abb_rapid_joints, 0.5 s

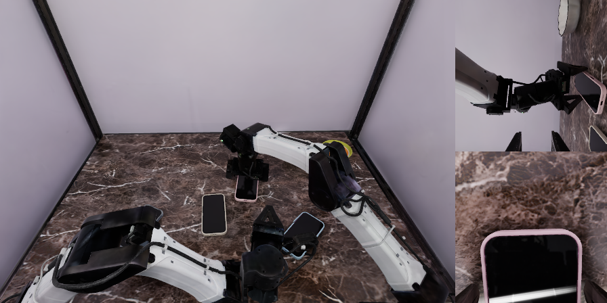R joints 44 153 140 -66 15 48, 448 -74 16, 30 -7 -95, -16 -99 3, 94. L joints -87 135 81 54 -75 92, 198 -103 151, 98 -19 -1, 0 1 -100, 26. Camera -174 -5 666, 77 0 -64, -1 -100 -1
T_ROB_R: MoveAbsJ [43.8,152.5,139.9,-66.3,15.4,48.0], vmax, fine, tool0;
T_ROB_R: g_MoveTo 93.8;
T_ROB_L: MoveAbsJ [-86.7,135.1,81.0,54.4,-75.4,91.7], vmax, fine, tool0;
T_ROB_L: g_MoveTo 25.6;

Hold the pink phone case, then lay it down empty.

T_ROB_R: MoveAbsJ [43.8,152.5,140.2,-66.3,15.5,48.0], vmax, fine, tool0;
T_ROB_R: g_MoveTo 89.9;
T_ROB_L: MoveAbsJ [-86.7,135.1,81.0,54.5,-75.4,91.7], vmax, fine, tool0;
T_ROB_L: g_MoveTo 25.1;
